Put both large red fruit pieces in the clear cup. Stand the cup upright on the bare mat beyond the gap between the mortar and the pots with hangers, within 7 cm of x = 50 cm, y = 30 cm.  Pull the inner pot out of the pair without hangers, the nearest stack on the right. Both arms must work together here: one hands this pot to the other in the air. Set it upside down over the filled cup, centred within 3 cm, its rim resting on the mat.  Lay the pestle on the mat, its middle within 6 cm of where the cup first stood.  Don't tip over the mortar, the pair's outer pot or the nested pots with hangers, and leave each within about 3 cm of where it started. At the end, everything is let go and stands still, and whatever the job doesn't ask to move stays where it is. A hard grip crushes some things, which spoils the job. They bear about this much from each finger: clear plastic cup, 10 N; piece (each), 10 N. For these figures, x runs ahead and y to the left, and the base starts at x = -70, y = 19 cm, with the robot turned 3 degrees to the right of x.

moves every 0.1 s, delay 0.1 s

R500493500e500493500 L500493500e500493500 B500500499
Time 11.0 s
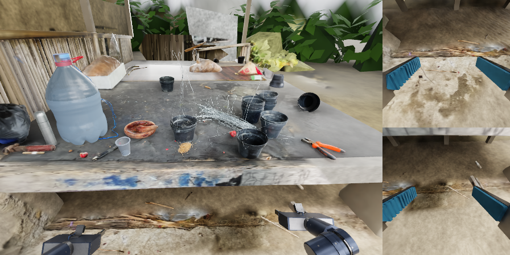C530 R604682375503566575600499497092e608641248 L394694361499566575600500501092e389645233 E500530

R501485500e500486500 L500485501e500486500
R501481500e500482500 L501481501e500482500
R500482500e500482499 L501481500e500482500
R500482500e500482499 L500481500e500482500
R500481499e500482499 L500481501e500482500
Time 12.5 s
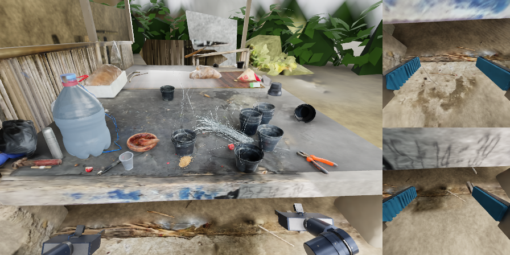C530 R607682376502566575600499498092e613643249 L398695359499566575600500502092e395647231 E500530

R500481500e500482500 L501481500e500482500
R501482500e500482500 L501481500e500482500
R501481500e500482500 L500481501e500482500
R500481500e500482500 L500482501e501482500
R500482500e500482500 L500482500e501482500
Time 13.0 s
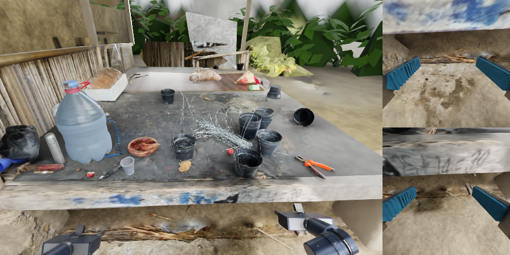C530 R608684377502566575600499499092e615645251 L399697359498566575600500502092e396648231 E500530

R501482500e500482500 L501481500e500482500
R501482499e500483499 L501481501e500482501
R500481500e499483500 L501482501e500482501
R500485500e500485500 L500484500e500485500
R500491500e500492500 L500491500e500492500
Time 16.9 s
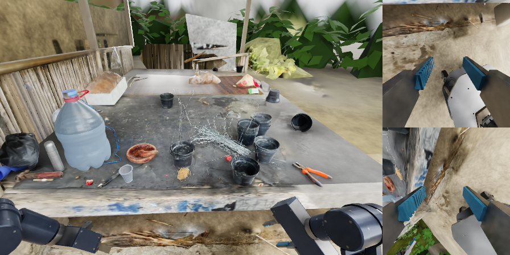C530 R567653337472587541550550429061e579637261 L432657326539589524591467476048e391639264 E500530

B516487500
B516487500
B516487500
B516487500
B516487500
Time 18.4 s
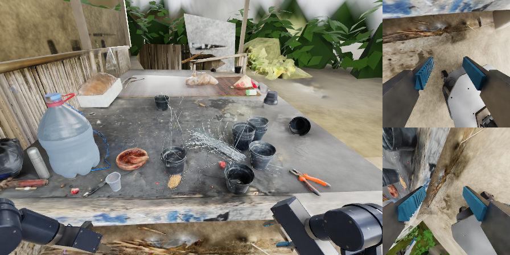C530 R564651338472587541550550429061e576636262 L429655328539589523591467475048e388638266 E500530

B516487500
B516487500
B516487500
B515487500
B515487500
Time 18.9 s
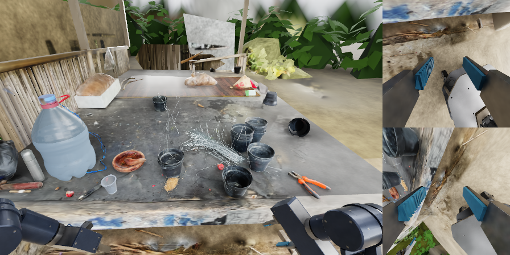C530 R566652338472587541550550429061e579636262 L431655328539589524591467475048e390638265 E500530

B515487500
B516487500
B516487500
B516487500
B516487500
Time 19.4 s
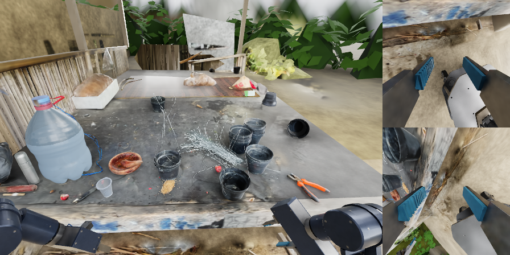C530 R569647339472587541549550429061e580631262 L433651330539589523591467474048e392633268 E500530

B516487500
B516487500
B516487500
B516487500
B516487500
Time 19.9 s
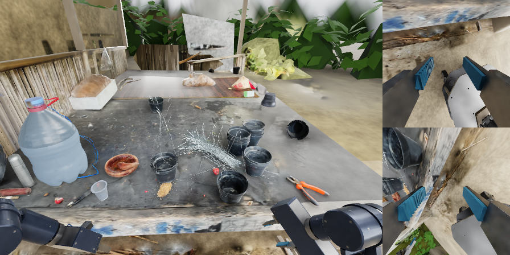C529 R567650340472587541550550429061e579635264 L432654329539589524591467476048e391637267 E500530

B516488500
B516488500
B516488500
B516487500
B516487500
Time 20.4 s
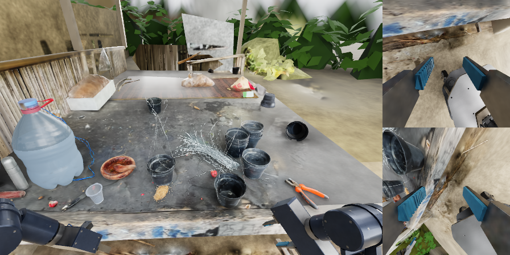C530 R570649337472587541551550430061e582633261 L434653326539589524591467476048e394635264 E500530

B516487500
B516487500
B516487500
B516487500
B516487500
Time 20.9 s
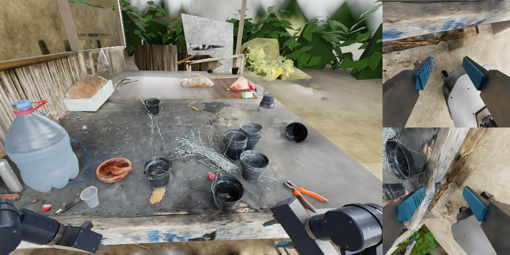C529 R568650340471587541551550430061e581634264 L433654329538589524591467476048e392636266 E500530

B516487500
B516487500
B516487500
B516487500
B516487500
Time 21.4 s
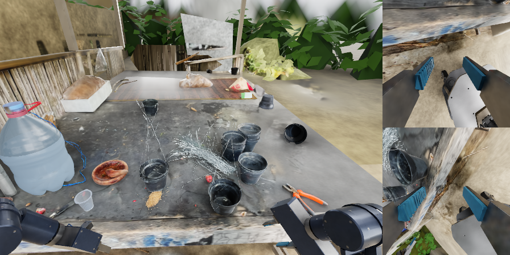C530 R565652337472587541549550428061e576636261 L430656329539589523591467474048e388638268 E500530

B515487500
B515487500
B516487500
B516487500
B516488500
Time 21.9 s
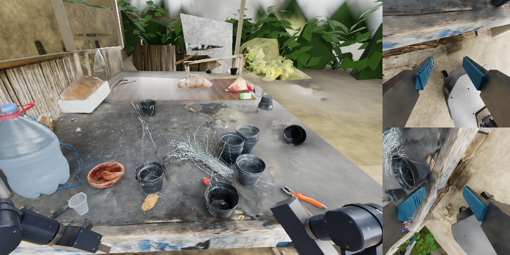C530 R567652333472587541549550428061e578636257 L432656325539589523591467474048e390638264 E500530

B516488500
B516488500
B516487500
B516487500
B516487500
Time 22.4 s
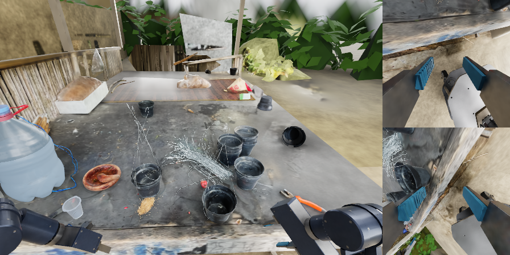C529 R568645336472587541550550429061e579629259 L432649327539589523591467475048e391631265 E500530

B516487500
B516487500
B516487500
B516487500
B516487500
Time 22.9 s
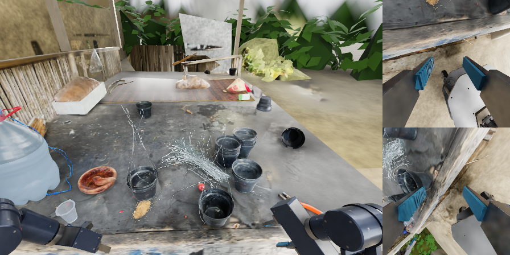C530 R567652336472587541549550428061e578636260 L432656328539589523591467474048e390638267 E500530

B516487500
B516487500
B515487500
B515487500
B515487500
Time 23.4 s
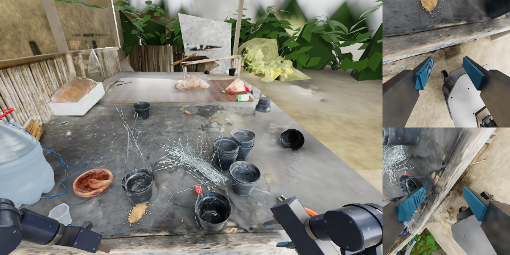C531 R568654339471587541551550430061e582638263 L433658327538589524591467477048e393640264 E500530

B516487500
B516487500
B516487500
B516487500
B516488500
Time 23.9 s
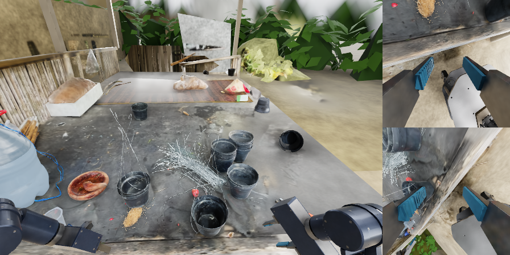C530 R569651340472587541550550429061e581636264 L434655330539589524591467475048e393638267 E500530

B516488500
B516488500
B516487500
B516487500
B516487500
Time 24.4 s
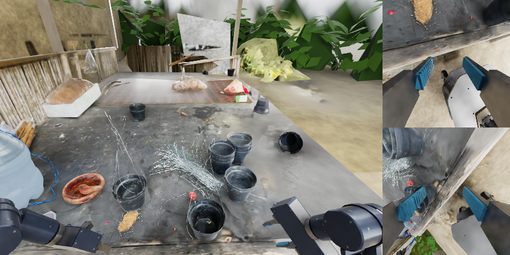C531 R567658340471587541551550430061e580642264 L432662328538589524591467477048e392644265 E500530

B516487500
B516487500
B516487500
B516487500
B516487500
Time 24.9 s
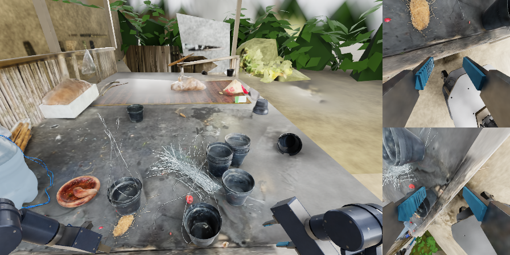C530 R568649338472587541550550429061e580633261 L433653328539589523591467475048e391635266 E500530

B516487500
B516487500
B516487500
B516487500
B516487500
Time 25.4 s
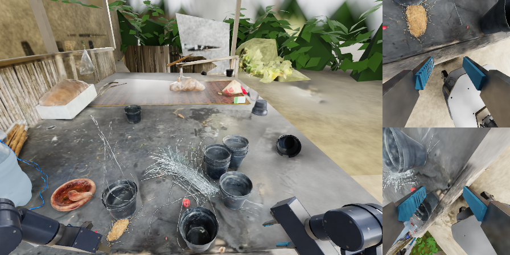C530 R568653334472587541550550429061e580637258 L433657325539589523591467475048e391639263 E500530

B516487500
B516487500
B516487500
B516488500
B516488500
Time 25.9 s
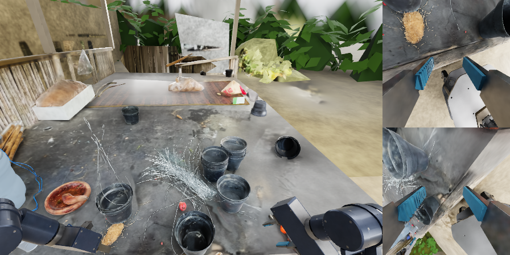C530 R567651338472587541550550429061e579635262 L432655328539589524591467476047e391637265 E500530

B516488500
B515487500
B515487500
B516487500
B516487500
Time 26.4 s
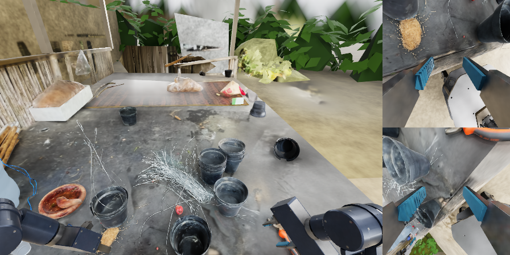C530 R568651340472587541550550429061e580635264 L433655331539589523591467475047e391637269 E500530

B516487500
B516487500
B516487500
B516487500
B516487500
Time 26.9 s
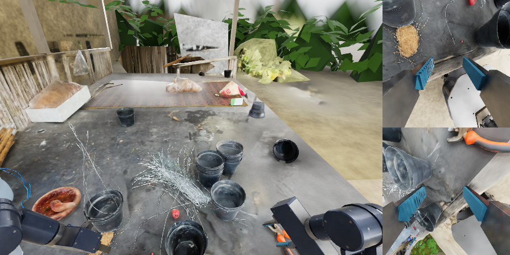C530 R568651338472587541550550429061e580635261 L432655328539589523591467475047e391638266 E500530

B516487500
B516487500
B516487500
B516487500
B516487500
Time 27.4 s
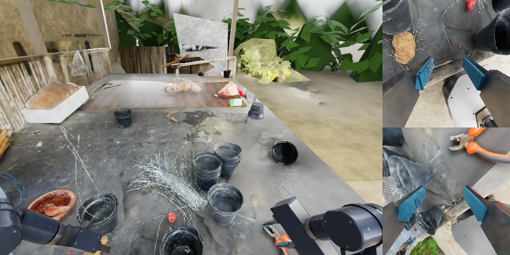C529 R569650340472587541550550429061e581635264 L434654329539589524591467476047e393637267 E500530

B516487500
B512490500
B508494500
B504496500
hold
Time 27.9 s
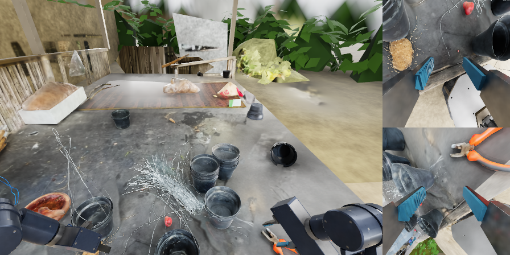C530 R566650338472587541550550429061e578634262 L431654328539589523591467475047e390636267 E500530

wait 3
L505502504500500501500
L510504509
L520507519500499502500
L529510527500499503500
L535512533501500503500
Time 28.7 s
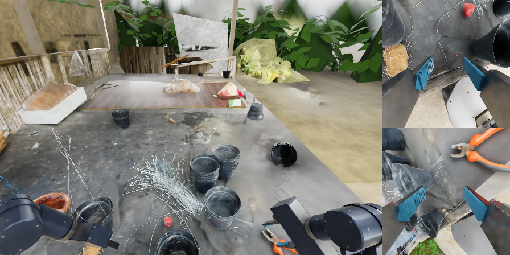C530 R566650338472587541550550429061e578634262 L439658335536590523592470476047e394634271 E500530

L538513537501500504500
L538514536501499504500
L536514533501499503500
L533515531
L531515530501500502500
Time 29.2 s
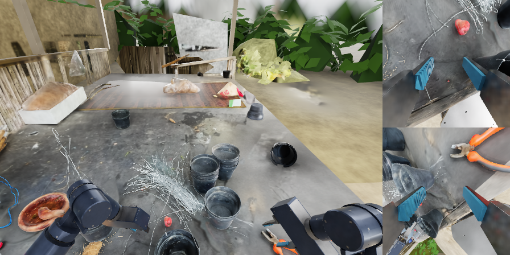C530 R566650338472587541550550429061e578634262 L458667354530592524594475476047e406628282 E500530

L531516529501500503500
L531516528501500503500
L526513524
L522510521500499501500
L514506514
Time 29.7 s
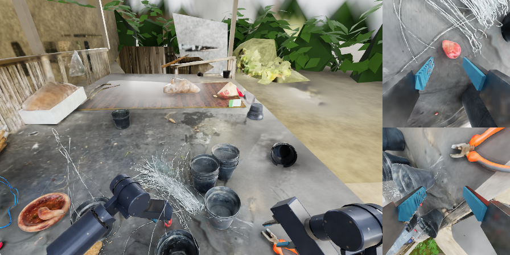C530 R566650338472587541550550429061e578634262 L473676367526593525595480477047e416620289 E500530

L508501508
L503501504
L501499501
hold
hold
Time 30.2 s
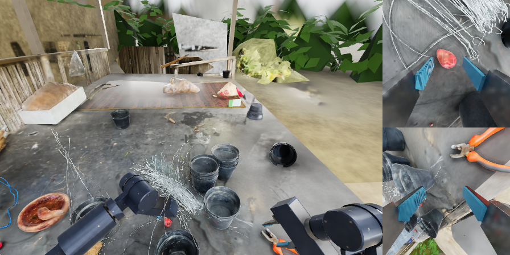C530 R566650338472587541550550429061e578634262 L475676369526593525595480477047e419617291 E500530

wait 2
L500500500499494499500
L499501500497488497500
L499501500494477493500
L499502499491467491500
L500503499490465490500e507500496
L500503500490463489500e505500497
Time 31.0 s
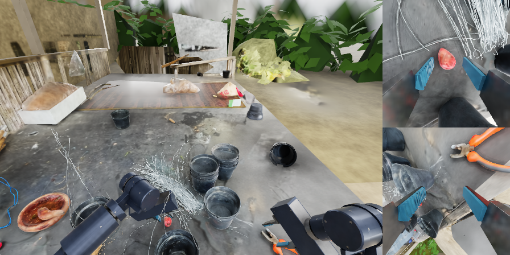C530 R566650338472587541550550429061e578634262 L475676370525593526590468528047e423617289 E500530

L500504501492470491500
L501506501493476493500
L502509502496486496500
L504511502499495499500e494497505
L503509502e490497508
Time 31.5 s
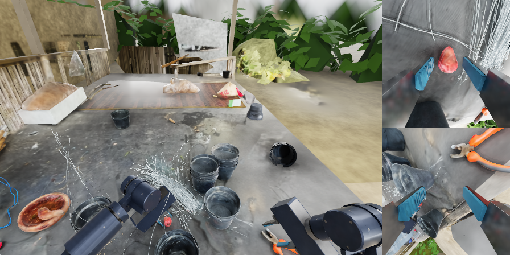C530 R566650338472587541550550429061e578634262 L475681370526593526569464563047e425617288 E500530

L501508503
L501504502
hold
L500500500500500500495
L500500500500500500495e495498503
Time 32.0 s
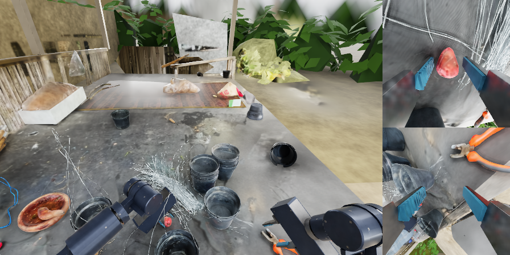C530 R566650338472587541550550429061e578634262 L476683371525593526569464562045e423617290 E500530

L500500500500500500495e495498503
L499500500500500500495
L500500500500500500495
L500500500500500500495
L500499500500500500495
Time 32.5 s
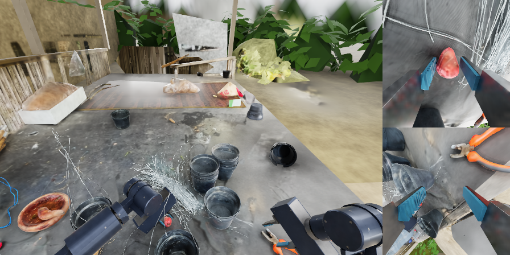C530 R566650338472587541550550429061e578634262 L476683371525593526569464563037e422616290 E500530

L500500500500500500495
L500500500500500500495
L500499500500500500495
hold
hold
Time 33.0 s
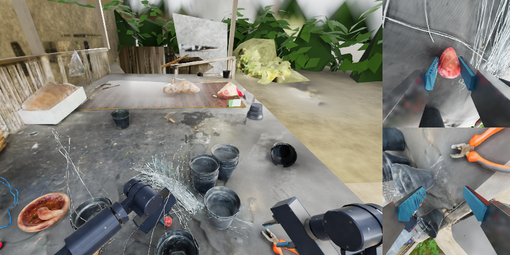C530 R566650338472587541550550429061e578634262 L476684371525593526569464562031e422616291 E500530

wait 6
L500494499500503501500
L499489499500505502500
L494480495501508505495
L490474490502512507508
L478477481503514508500e479509499
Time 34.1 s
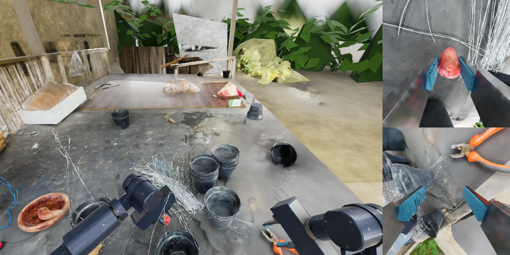C530 R566650338472587541550550429061e578634262 L473676369522594524579468553031e418617291 E500530

L467482475503515509500e471515495
L458491469502515509500
L453495465502514509500
L450497464501513509500
L450496464501514508500
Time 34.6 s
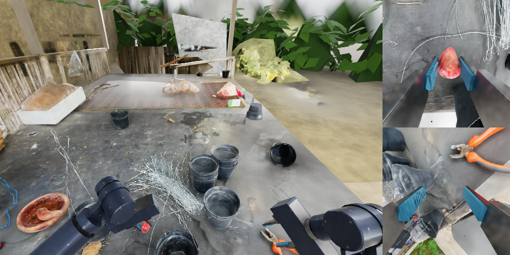C530 R568651337472587541550550429061e581635261 L453670351513596524594480528031e405626283 E500530

L451496465502514508500
L450497465502513508500
L449497468502512507500
L445497469502511507500
L444497473501509506500e460503472
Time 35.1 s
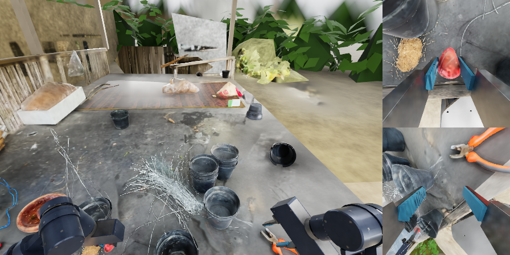C530 R568651337472587541550550429061e581635261 L426668333506596526600493503031e383631272 E500530

L442497475500507505500e460500470
L439494480498502504500
L439490486497498503500
L437486493495493502500
L437485497494489501500
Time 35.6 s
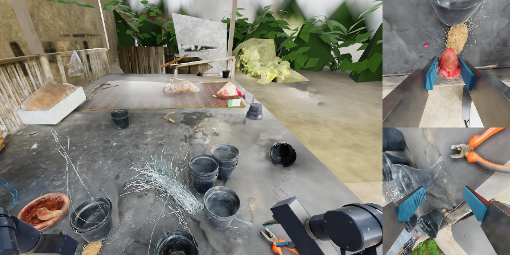C530 R568651337472587541551550430061e581635261 L394664323500598521600499502031e362628260 E500530

L438488499495491500500
L439492498496493500500
L440495497498495500500
L441498496499497500500
L441499495498497500500
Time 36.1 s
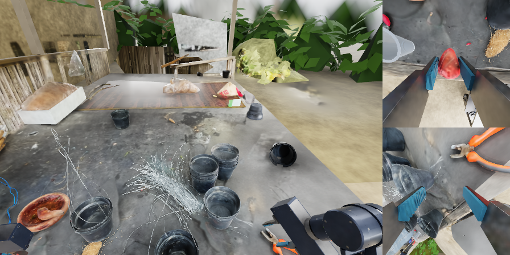C530 R566650338472587541550550429061e578634262 L359659325498599516599500513031e347619257 E500530

L442498496498497500500
L452498497499497500500
L460499497
L475499498500498500500
L488499499
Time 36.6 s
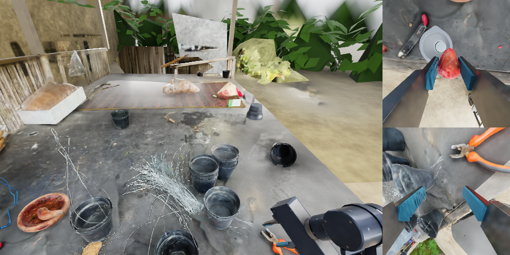C530 R566650338472587541550550429061e578634262 L335658323498599514598500517031e340613252 E500530

L495500500
hold
hold
hold
L497503504
L495508507
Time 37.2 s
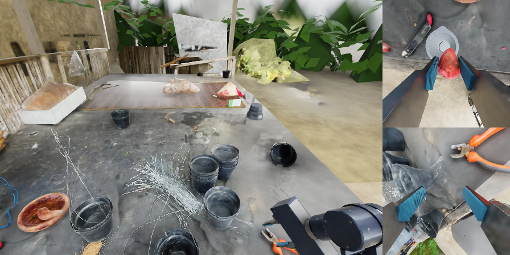C530 R566650338472587541550550429061e578634262 L334659323498599513598500518031e340612252 E500530

L493512510
L491515512
L494512508
L498508503
L500504501
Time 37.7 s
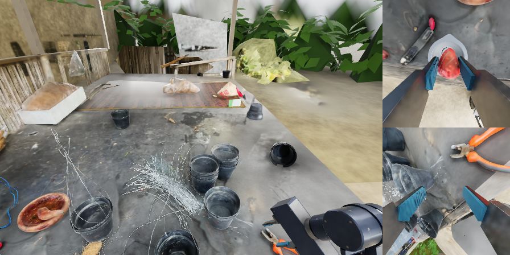C530 R566650338472587541550550429061e578634262 L331665328498599514598500518031e340612253 E500530

hold
L500500500499501500514
L500499500499500500512
hold
hold
